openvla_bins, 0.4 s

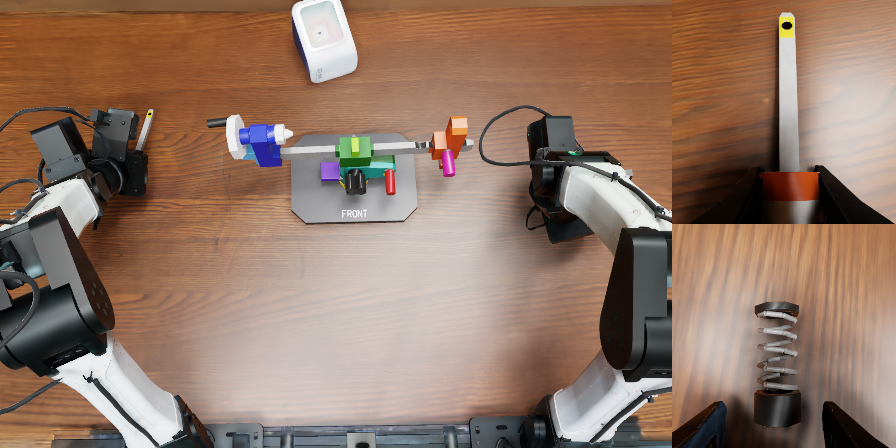R 383 -12 921, 49 20 85, 14 94 -30, 48. L -340 -110 964, 10 -35 93, 99 15 -4, 25. Camera 896, 0 -31 -95

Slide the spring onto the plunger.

129 128 130 128 128 128 126 128 128 128 128 128 128 0
